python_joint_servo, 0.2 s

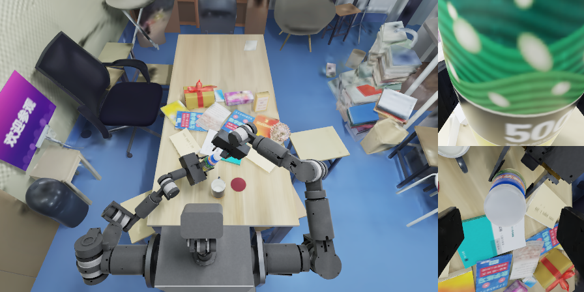R joints 28 96 140 52 146 -54 63, 496 -56 300, 24 36 -90, 35 83 43, 67. L joints 34 83 137 83 137 54 23, 536 10 137, 58 -67 -46, -81 -42 -40, 67. Camera -157 -41 1295, 57 -1 -82, -1 -100 0
right.servo_j([0.486, 1.679, 2.446, 0.903, 2.554, -0.941, 1.108])
right.gripper.move(0.067)
left.servo_j([0.596, 1.456, 2.387, 1.451, 2.387, 0.948, 0.406])
left.gripper.move(0.067)

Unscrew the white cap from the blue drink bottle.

right.servo_j([0.423, 1.703, 2.454, 0.892, 2.500, -0.911, 1.127])
right.gripper.move(0.066)
left.servo_j([0.600, 1.453, 2.387, 1.453, 2.393, 0.945, 0.404])
left.gripper.move(0.026)
